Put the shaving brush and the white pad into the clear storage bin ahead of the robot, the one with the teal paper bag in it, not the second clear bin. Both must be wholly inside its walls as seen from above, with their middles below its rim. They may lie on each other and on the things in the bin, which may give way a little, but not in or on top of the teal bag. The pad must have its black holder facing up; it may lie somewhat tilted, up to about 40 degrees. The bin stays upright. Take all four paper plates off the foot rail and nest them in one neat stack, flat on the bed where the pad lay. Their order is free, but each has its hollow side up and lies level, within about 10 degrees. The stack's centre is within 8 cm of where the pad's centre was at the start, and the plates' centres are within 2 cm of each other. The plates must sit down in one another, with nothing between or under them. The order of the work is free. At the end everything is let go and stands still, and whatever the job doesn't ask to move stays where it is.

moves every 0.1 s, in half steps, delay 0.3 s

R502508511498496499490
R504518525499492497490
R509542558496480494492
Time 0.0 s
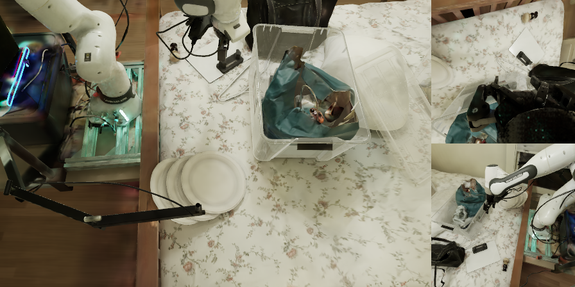C562 R513686443504597525519475595088e399579419

R516566586493470491500
R522592618491462488500
R526608636489456488500
R529616646489452488500
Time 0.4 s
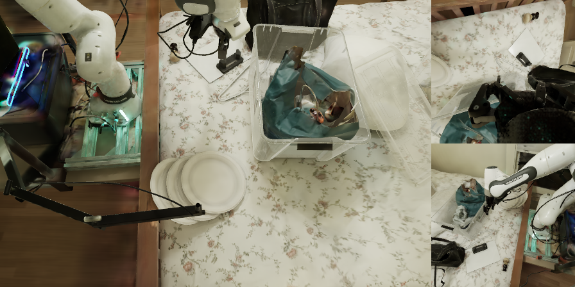C562 R513688447504597524513476596078e401579420

R532618649491450488500
R539618647491450488500
R546616647489450488500
R548620640488450485500
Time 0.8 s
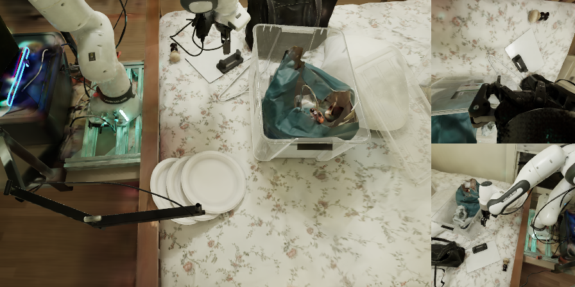C562 R514702467506598519491482598078e413579424

R548626636488450485500
R541636612489452488500
R538644592491454488500
R533636563493462489500
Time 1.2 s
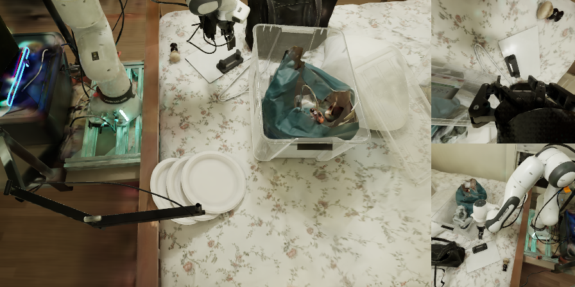C562 R517719487509599515464489593078e432582433

R531624538493468489500
R529592521494478492500
R525562513496484492500
R524532511498490495500
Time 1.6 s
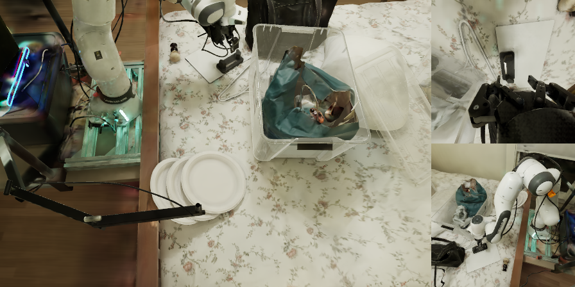C562 R519738500511599512443496582078e449591442

R523512508498492495500
R521502507499494496500
R518500504499496496500
R516500503
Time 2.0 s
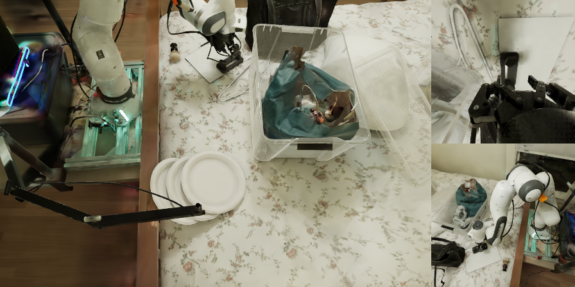C562 R520748501511599511438498578078e456598447

R514502503
R511502504
R508502503
R504502501
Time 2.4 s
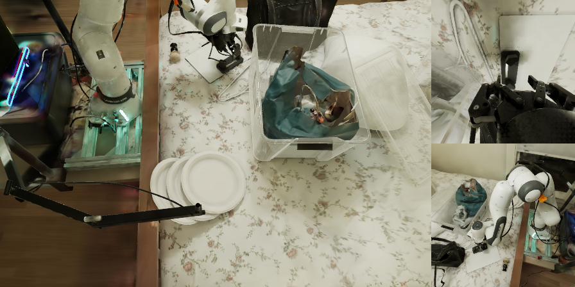C562 R521748502512599511437499578078e457598448

R502502501
hold
hold
hold
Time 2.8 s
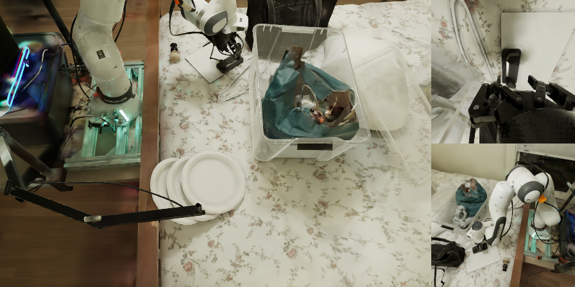C562 R522748502513599511436500577078e457599448

hold
R500510500
R501524498
R501552498
R501576496
R503588499
R504592501
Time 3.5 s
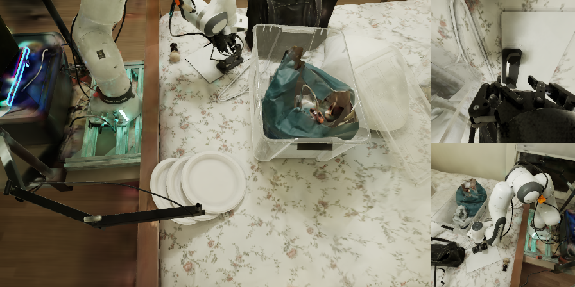C562 R522750502513598511436500577078e458600449

R505572504
R506552506
R506528506
R506512506
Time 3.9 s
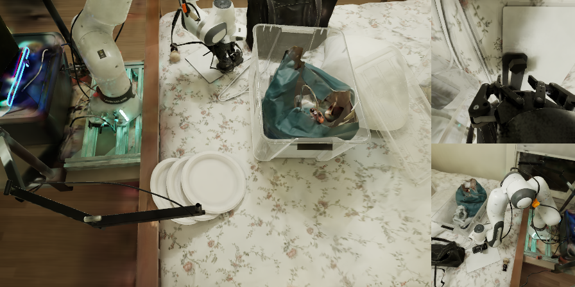C562 R522761501513599511435500576078e463606453

R503506503500502500460
R499506502500502500460
R496504499499502502460
R494510494499504504460
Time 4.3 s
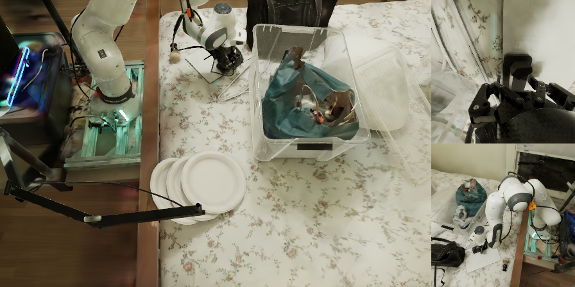C562 R523766501513598511435500576076e466610455

R490510492499504504460
R490510492499504504460
R486498486499504504460
R480488478
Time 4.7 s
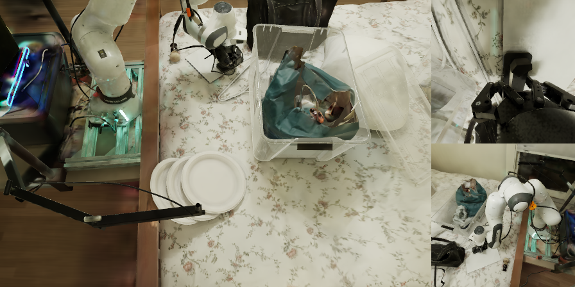C562 R523765502514598512435500576061e465610455

R472454471
R466422465
R464370470
R466324482
R467290491
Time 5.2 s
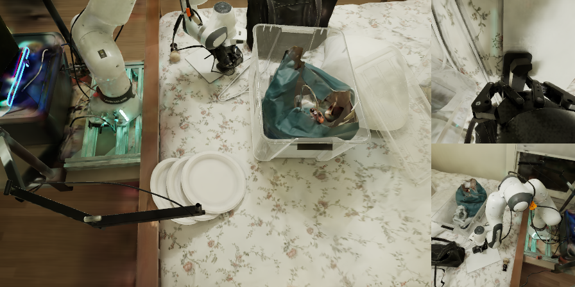C562 R523764501514598512435500576061e464608454

R464276494
R461276491
R458284487
R459292484497508501490
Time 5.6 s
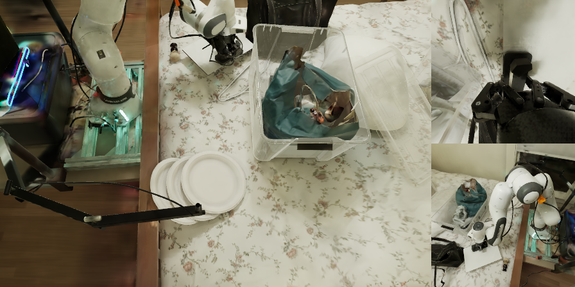C562 R521746502514598511435500576061e455598447

R462296482496512501490
R469302481492520499490
R477306481490526499490
R499324474489530496490
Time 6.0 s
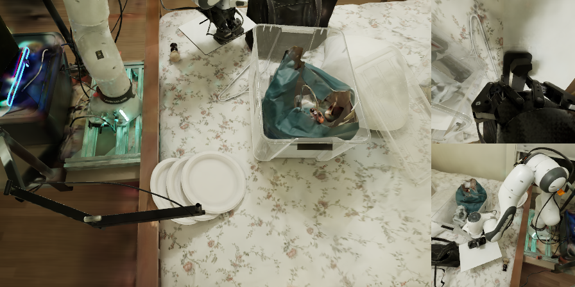C562 R519717503514598510436501577061e437585438

R521344465487530495490
R553382445487532495490
R580414429487532495490
R610446411486532497490
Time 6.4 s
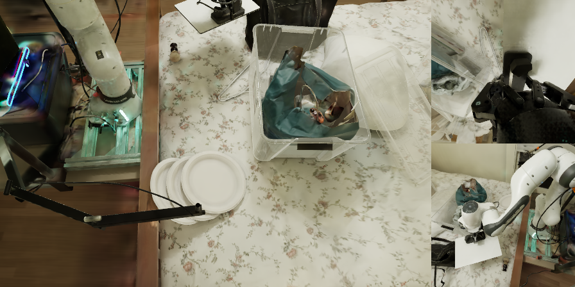C562 R518691501516599504444506582061e422580431

R628468401486532497490
R641482399486532497490
R647488401485534499490
R648486406485532499490
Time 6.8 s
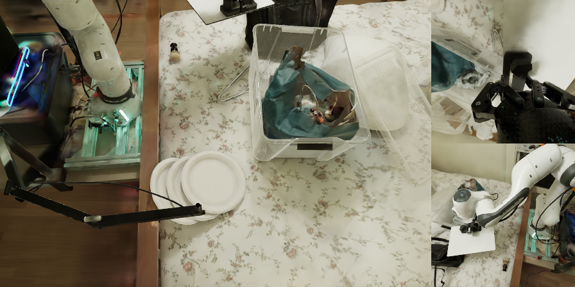C562 R529680490520598496456513589061e422580429

R648484410486532497490
R650480411486532497490
R648478410486532497490
R651476409486532497490
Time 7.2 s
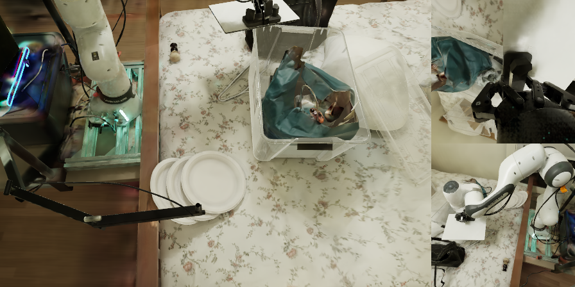C562 R551680473521597486469521593061e434583431

R651476409487532495490
R645478413489532496490
R639482419489530496490
R607502442492524497490
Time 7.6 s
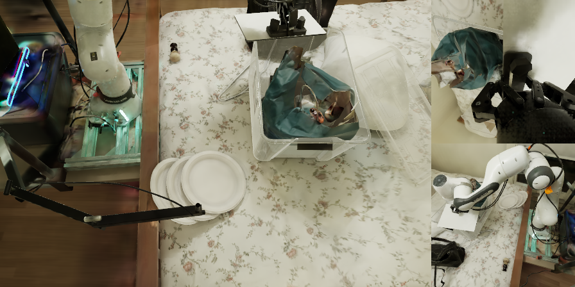C562 R572680458521595476482528594061e449589433

R579522462494518498490
R546526484498514499490
R523518495498510499490
R513496500500508500490
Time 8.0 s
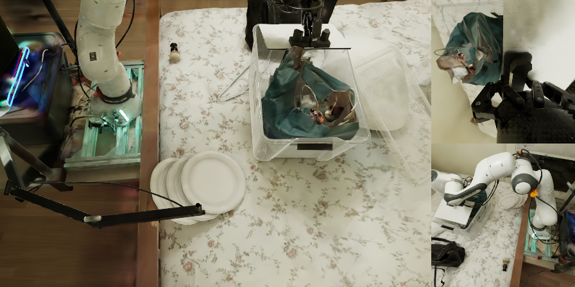C562 R590682446519593468494533594061e463598434

R506478500
R504468501
R502468501
R500470500
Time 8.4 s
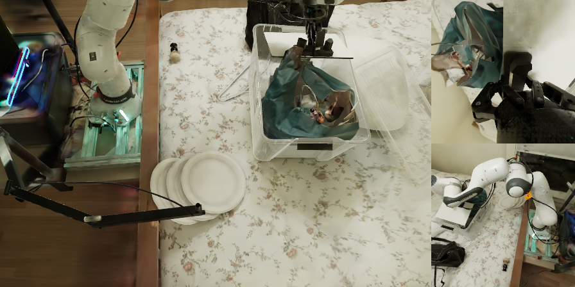C562 R594689444518593466496535594061e468604435

R498472499
R498476499
R496482501
R496490501
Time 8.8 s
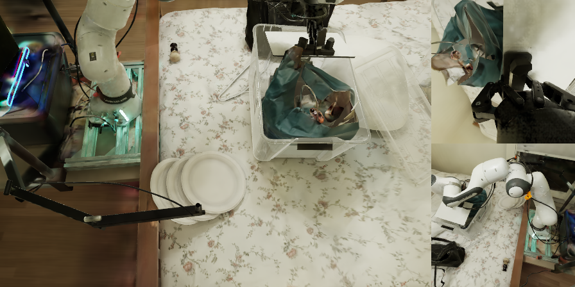C562 R595688444518592466497535594061e468604435

R496498501
R496500499
R496500499
hold
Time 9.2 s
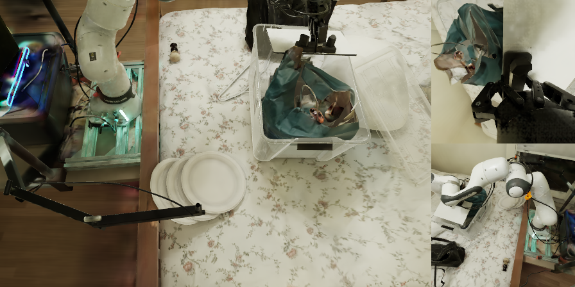C562 R595685445518592466499535594061e468604435

hold
hold
hold
hold
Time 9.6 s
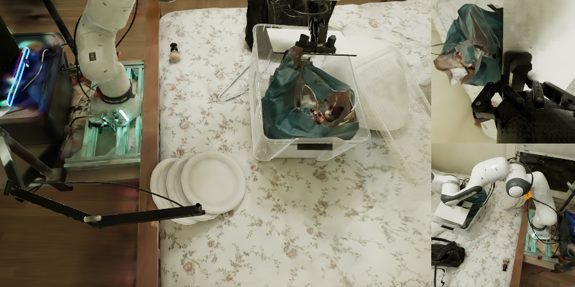C562 R595685444517593466499534594061e469604435

hold
R497512497
R497524497
R498556493
R503584492
R510614491501498498490
R515634488
R517638487
R519632488499496496490
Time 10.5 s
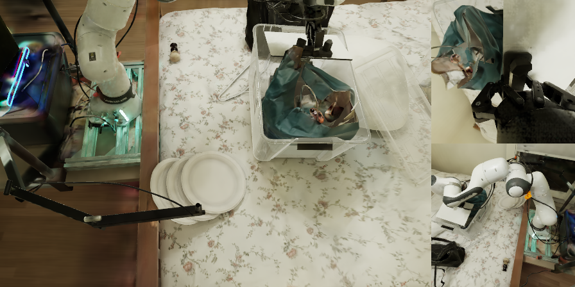C562 R593691444516593467498534594061e469605435

R519612488499496496490
R519592490499498496490
R518566491
R518546491500500494490
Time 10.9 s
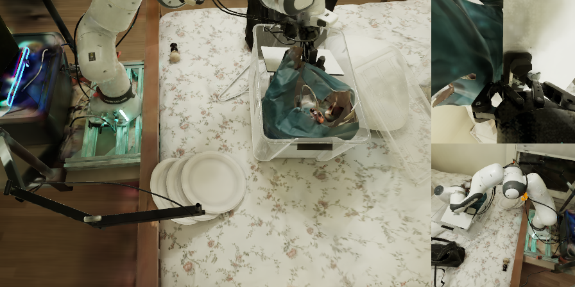C562 R593711442515593467497534594061e473609435

R520540492500498494490
R518540491500498494490
R518538491500498494514
R517538493499496496509
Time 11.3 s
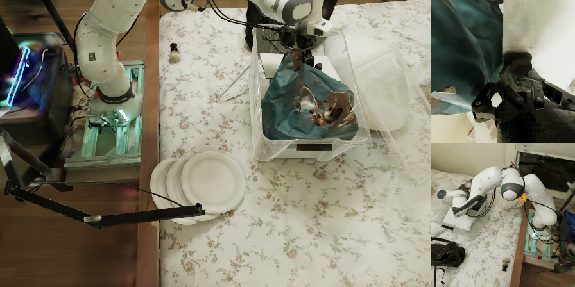C562 R593717442515593467497534594061e475612435

R517538493499496496509
R513538492
R512536489
R512536491
